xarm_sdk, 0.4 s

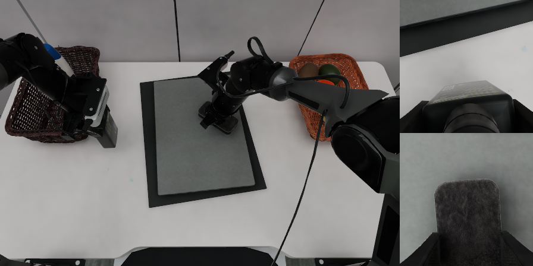R 402 -47 72, 20 22 -95, 75 -66 0, 48. L 340 235 136, -2 -31 -95, -100 8 -1, 63. Camera -3 2 688, 49 0 -87, 0 -100 0
right.set_servo_cartesian([401.6, -47.2, 72.0, 179.8, -17.5, 48.6])
right.set_gripper_position(412)
left.set_servo_cartesian([339.8, 235.1, 136.1, -179.5, -17.9, -95.0])
left.set_gripper_position(535)

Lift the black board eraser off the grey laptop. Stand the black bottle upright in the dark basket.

right.set_servo_cartesian([401.2, -47.4, 72.5, 179.8, -17.5, 48.5])
right.set_gripper_position(49)
left.set_servo_cartesian([338.2, 238.7, 164.5, -178.8, -17.9, -95.1])
left.set_gripper_position(191)
